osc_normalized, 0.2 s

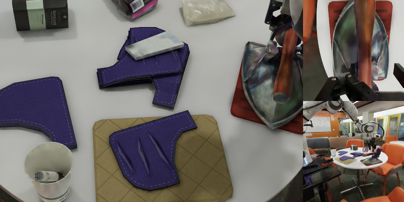R 705 -201 149, 2 4 -100, 33 94 4, 68. Camera -14 191 871, 60 -9 -79, -5 -100 8

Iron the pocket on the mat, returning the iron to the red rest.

[0.017, -0.031, -0.002, -0.007, -0.001, -0.011, -0.55]
